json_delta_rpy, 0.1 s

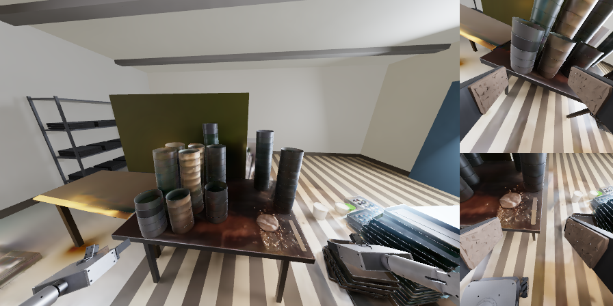R 433 -452 258, 77 -2 -64, -4 -100 -2, 78. L 437 431 262, 93 -2 -38, 10 -95 31, 78. Base. Head 0 17. Camera 65 -3 759, 95 -2 -30, -2 -100 0

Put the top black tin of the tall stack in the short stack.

{"base": {"forward": 4.8, "left": 0.5, "turn_left": 0.6}}
